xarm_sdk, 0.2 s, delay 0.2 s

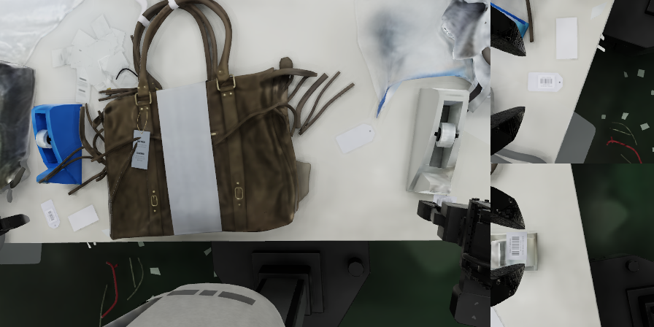R 160 -398 102, 0 0 -100, 19 98 0, 48. L 153 590 114, 0 0 -100, -33 94 0, 70. Camera 303 -213 850, -4 25 -97, -8 -97 -25
right.set_servo_cartesian([160.3, -398.1, 101.7, 179.8, 0.1, 169.3])
right.set_gripper_position(441)
left.set_servo_cartesian([152.5, 589.7, 114.2, -179.7, 0.1, -160.7])
left.set_gripper_position(641)

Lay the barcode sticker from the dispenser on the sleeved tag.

right.set_servo_cartesian([150.1, -396.7, 103.9, 180.0, -0.1, 170.6])
right.set_gripper_position(308)
left.set_servo_cartesian([152.2, 589.4, 114.2, -179.7, 0.2, -160.6])
left.set_gripper_position(645)
